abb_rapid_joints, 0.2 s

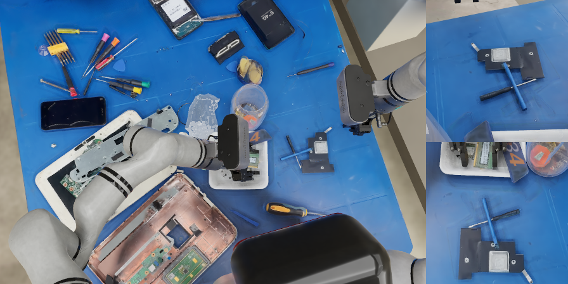R joints 27 72 -107 -99 -107 -90 136, 295 -275 90, 5 14 -99, 98 -21 2, 19. L joints -49 -107 130 68 96 57 -112, 274 -63 19, -11 -60 -79, -96 27 -7, 42. Camera 129 70 959, 22 -6 -97, -28 -96 0
T_ROB_R: MoveAbsJ [26.8,72.1,-106.6,-99.4,-107.2,-90.2,136.5], vmax, fine, tool0;
T_ROB_R: g_MoveTo 19.2;
T_ROB_L: MoveAbsJ [-48.7,-106.6,130.3,67.7,95.7,56.6,-112.2], vmax, fine, tool0;
T_ROB_L: g_MoveTo 42.3;

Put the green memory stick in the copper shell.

T_ROB_R: g_MoveTo 19.9;
T_ROB_L: MoveAbsJ [-49.4,-107.2,129.8,65.7,95.2,56.7,-110.8], vmax, fine, tool0;
T_ROB_L: g_MoveTo 31.8;
